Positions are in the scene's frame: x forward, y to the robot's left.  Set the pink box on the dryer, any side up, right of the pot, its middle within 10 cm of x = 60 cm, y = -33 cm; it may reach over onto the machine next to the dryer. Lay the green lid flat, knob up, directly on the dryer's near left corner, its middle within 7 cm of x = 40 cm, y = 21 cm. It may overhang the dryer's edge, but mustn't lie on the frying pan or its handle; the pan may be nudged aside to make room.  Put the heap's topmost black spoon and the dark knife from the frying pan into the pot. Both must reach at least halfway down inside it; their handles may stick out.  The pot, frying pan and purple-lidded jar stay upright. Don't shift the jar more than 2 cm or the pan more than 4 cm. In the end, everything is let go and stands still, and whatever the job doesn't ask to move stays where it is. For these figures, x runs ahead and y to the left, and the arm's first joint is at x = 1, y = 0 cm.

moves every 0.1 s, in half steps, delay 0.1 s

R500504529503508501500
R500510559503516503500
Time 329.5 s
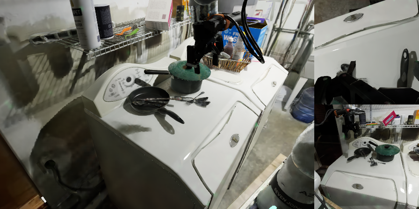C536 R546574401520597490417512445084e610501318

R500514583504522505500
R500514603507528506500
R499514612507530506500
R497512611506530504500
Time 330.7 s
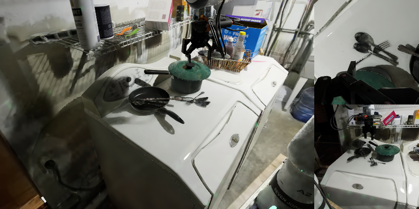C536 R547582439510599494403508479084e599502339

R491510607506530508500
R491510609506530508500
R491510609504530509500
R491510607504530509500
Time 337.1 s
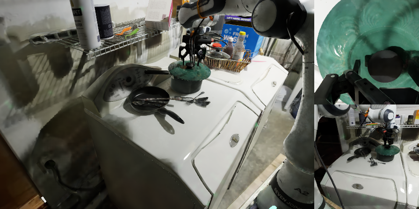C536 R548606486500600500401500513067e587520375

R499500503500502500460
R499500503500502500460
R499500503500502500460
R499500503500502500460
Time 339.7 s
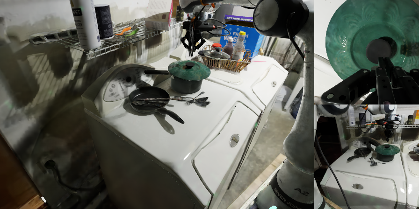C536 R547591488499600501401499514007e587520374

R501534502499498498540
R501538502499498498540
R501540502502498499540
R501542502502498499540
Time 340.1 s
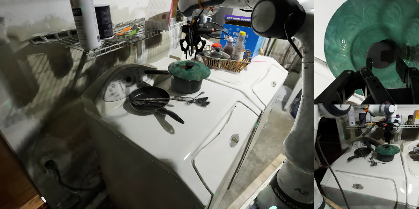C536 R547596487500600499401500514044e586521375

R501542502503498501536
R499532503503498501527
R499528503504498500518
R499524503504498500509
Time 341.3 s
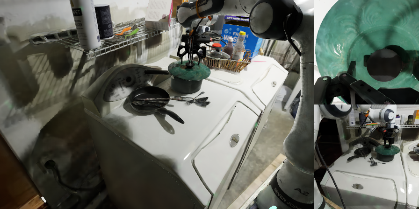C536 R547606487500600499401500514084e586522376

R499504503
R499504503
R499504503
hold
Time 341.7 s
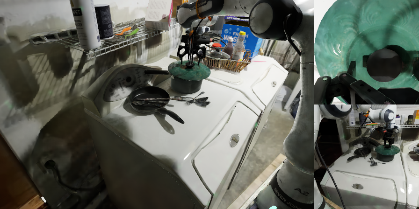C536 R547606488500600499401500514084e586522376

hold
hold
R503496497
R503496497
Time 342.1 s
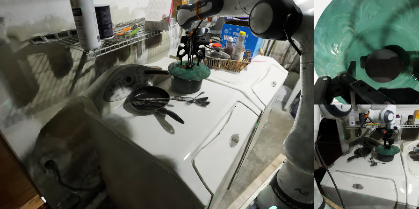C536 R546607488500600500401500514084e586522376

R503496497
R504496498
R504496498
R504498498
hold
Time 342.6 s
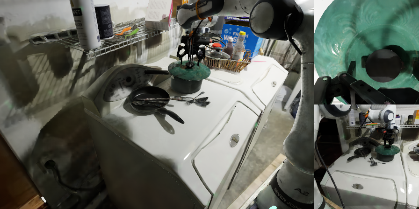C536 R547607488500600500401500514084e586521376

hold
hold
hold
hold
R501500502500500500460
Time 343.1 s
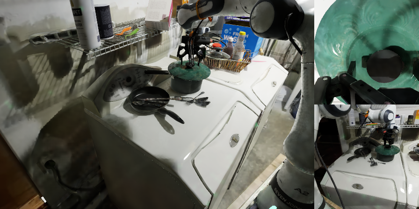C536 R547607488500600500401500513084e586521375

R501500502500500500460
R501500502500500500460
R501500502500500500460
R498500501500500500460
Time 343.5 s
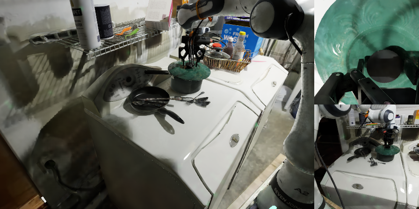C536 R547607488500600500401500513058e586521375

R498500501498500501460
R498500501498500501460
R498500501498500501460
hold
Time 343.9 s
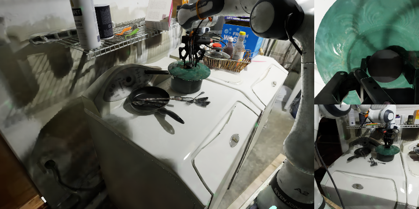C536 R547607488500600500401500513054e586521375

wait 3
R498498501
R498496501
R498482501
R498466501
R498424501
R499382503
R497386508
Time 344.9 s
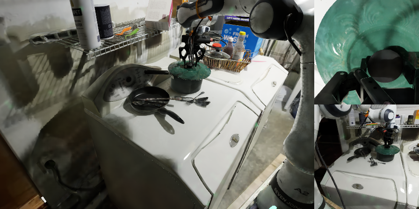C536 R547605487501600498401501513054e586521376

R496406511506500504490
R499436507506502504490
R502458504
R501466502
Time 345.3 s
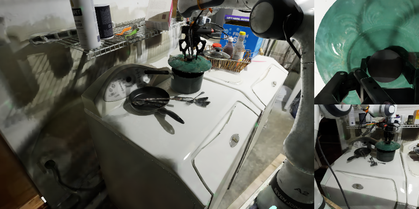C536 R547596487501600498401501513054e586521376

R501466502
R501466502
R499472498
R498482496
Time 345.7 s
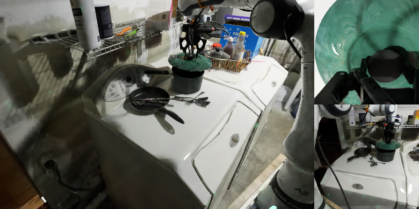C536 R547593488500600500401500513054e586521375

R498492496
hold
R500508500
R500508500
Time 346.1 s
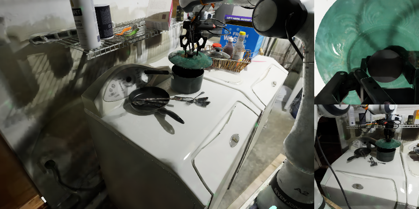C536 R547591488499600500401499513054e587520374

R500508500
R498508501
R498506501
R499504503
R497502503
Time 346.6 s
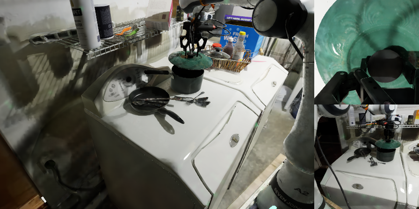C536 R547592487500600499401500514054e587520374

R498500505
R498500505
R488500477
R475500450
R467500421
R472494423
R475490413
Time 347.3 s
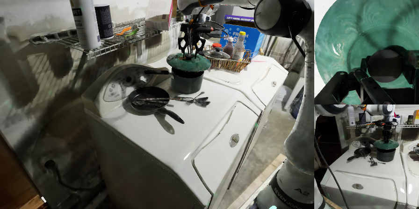C536 R543593483499600499401499514054e587518372

R478488407
R480490400
R488492418
R488494413
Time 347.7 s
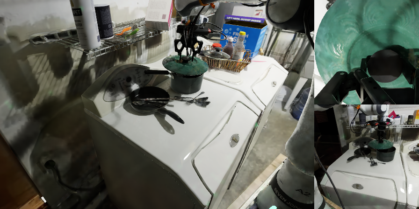C536 R538592472498600498401499514054e588513364

R487494412505498496490
R484496404505498496490
R489494422505498496490
R489494420505498496490
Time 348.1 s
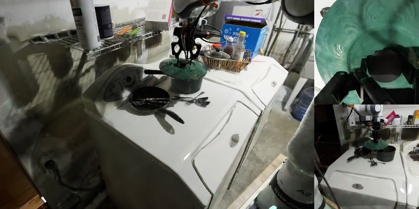C536 R534593460498600498401499514054e590509356

R490494417505498496490
R486496410505498496490
R490496428505498496490
R488496424507498497490
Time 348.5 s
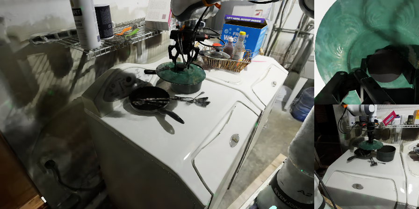C536 R529593449499600497401499514054e592506350

R487496421507498497490
R484498411507500497490
R490496428505498498490
R489496426505498498490
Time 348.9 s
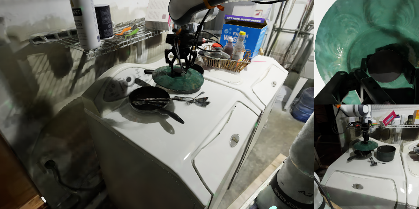C536 R525594438499600498401499514054e594504343

R488498424505498498490
R482500416505500498490
R488498433505500498490
R486498430506498499490
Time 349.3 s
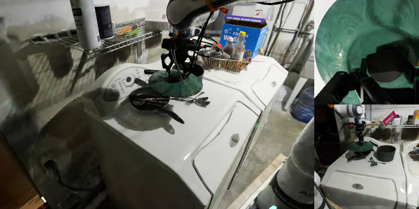C536 R521595426500600497401500514054e596502338

R485500426506498499490
R481502417
R485498432
R484498428
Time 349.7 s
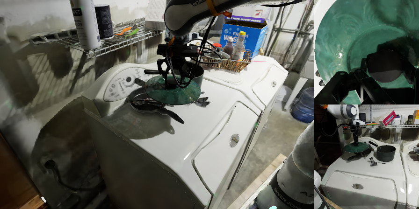C536 R517596416500600498401501513054e598501333

R482498425
R478500416
R483498433
R480498430
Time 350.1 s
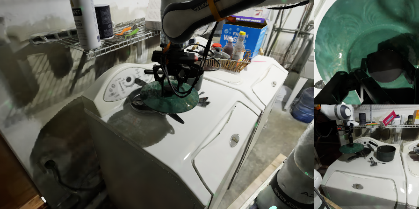C536 R514598405501600499401501513054e600501329

R478498426
R474500417
R481498432
R480498430
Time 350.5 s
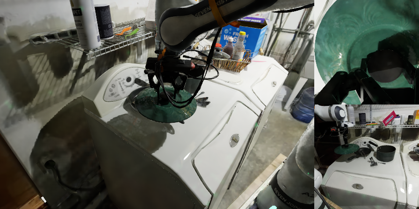C536 R510599394501600499401501513054e601501325

R479498428
R475500419
R480498435
R480508435
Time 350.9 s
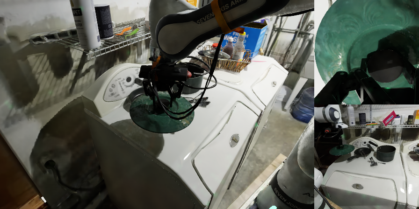C536 R505601383501600499401501513054e602501323

R481518436
R477530429
R483522446
R487538456
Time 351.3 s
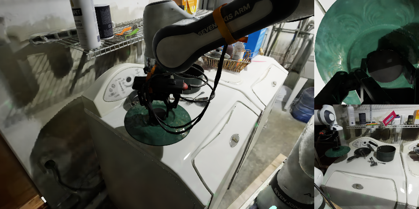C536 R502605373501600499401501513054e602501321

R489554470
R488574473
R489560481
R491566484
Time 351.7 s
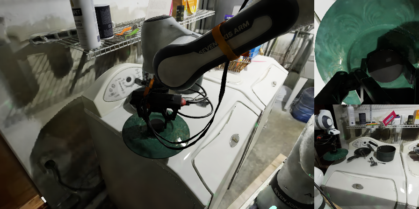C536 R501613368500600500401500513054e601501321

R491570491
R491578495
R494564496
R507550512
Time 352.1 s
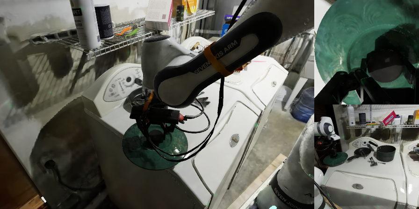C536 R500624365500600499401500514054e596501325

R516532526
R521518532
R525508537
R525502537
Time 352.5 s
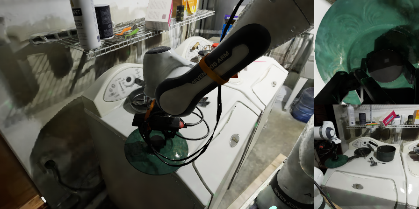C536 R502631367500600498401500515054e593502328

R524498533504494500490
R523496532504494500490
R521494528504494500490
R517494523504494500490
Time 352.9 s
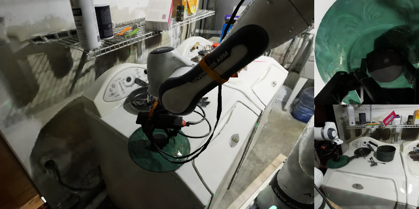C536 R504632370500600498401500516054e593502328

R514494518504492500490
R513498514504492500490
R512502512504492500490
R512504512504492500490
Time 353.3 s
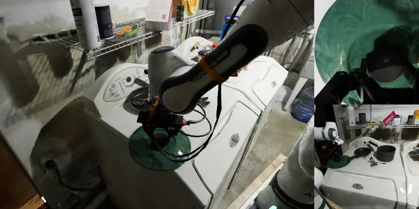C536 R505632371500600498401500517054e594502329

R512508512504492500490
R512508512504492500490
R512508512504492500490
R512508512504492500522
R512508512504492500522
R511508510504494500522
R513508505501496497516
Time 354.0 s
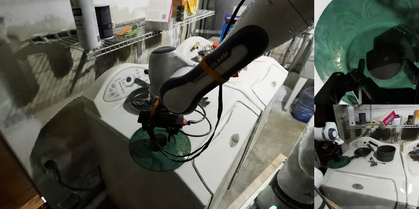C536 R504632372499600500401499514065e594502328

R514508496498498496507
R508506494
R504504494
R502502495
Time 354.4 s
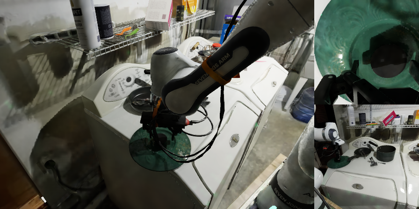C536 R506633373499600501401499513076e594502328

hold
hold
hold
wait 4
R497498499
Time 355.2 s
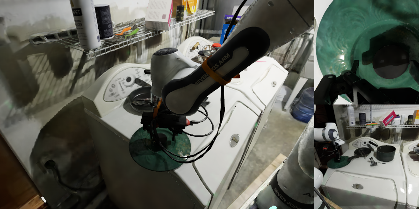C536 R506633373500600500401500513076e594502328

R496498500
R496498500
R496498500
R496500500
R497500499
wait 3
R501456502
R503410507
R514380527501510502500
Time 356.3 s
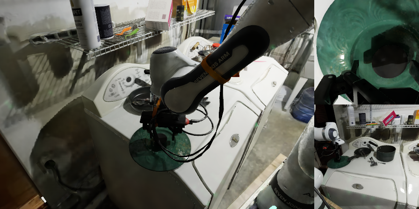C536 R506631373501600499401501514076e595501328

R528366544502520504500
R544396559502532504500
R552430569502542504500
R554466572502550504500
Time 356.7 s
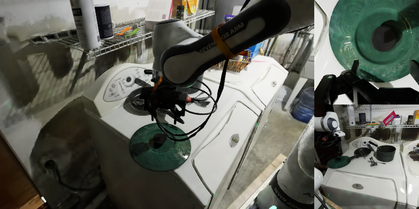C536 R508614378499600499403500524076e602501322

R551490571499554503500
R550502568499554503500
R549506566499554503500
R548506564499554503500
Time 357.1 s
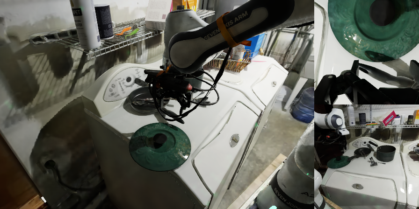C536 R515610389497600499412498548076e604501321

R546508565499556503500
R546508565499556503500
R544510566499556503500
R541510567500556504500
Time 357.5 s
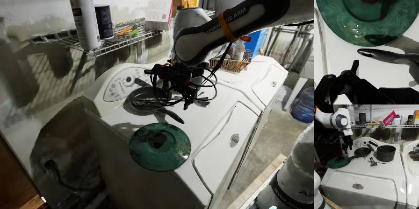C536 R522610398496600498429499570076e604501321

R539512568500554504500
R536510572500554504500
R535510574500556504500
R534510577500556504500
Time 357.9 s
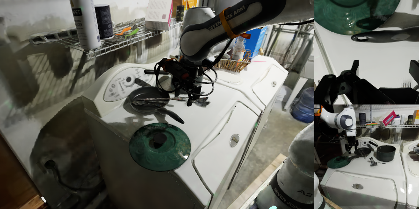C536 R529611406495600498450499586076e603501323

R534510577502556504500
R535510579502556504500
R535510579502556504500
R536510582500554504500
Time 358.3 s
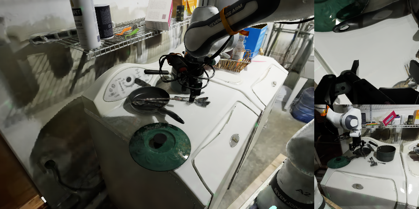C536 R534611416493600498475500597076e602501326

R537510584500554504500
R542514591501552506500
R543518592502550504500
R536520582502540504500
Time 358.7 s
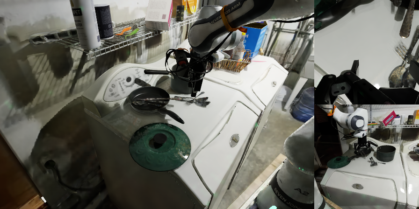C536 R541612426491600499501501600076e601501330

R531522574503528501500
R527524565503518501500
R523522557503510501500
R520520550503508501500
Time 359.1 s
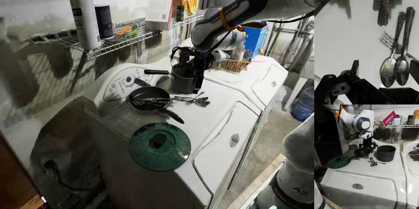C536 R546614435490600500515502599076e600502336

R518518545504506500500
R515516539
R514514536
R515512535
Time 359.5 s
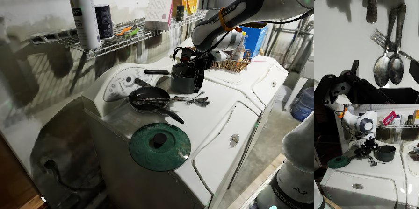C536 R548616439490599500518502598076e599502339

R515512535
R517514534
R516512530
R513510525
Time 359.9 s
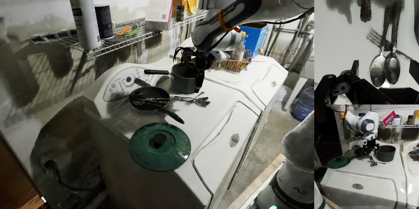C536 R549617441490599500519502598076e599503341

R510508522
R508506518
R508506518
R508506514
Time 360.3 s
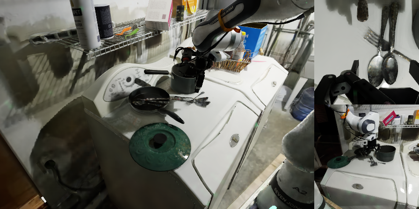C536 R549617443490599500519502598076e599503342

R507506510
R504504505
hold
hold
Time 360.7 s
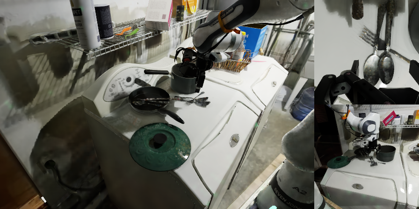C536 R550618444490599502518500598076e598503343

hold
hold
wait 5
R518510505498504495485
R534524513497504488485
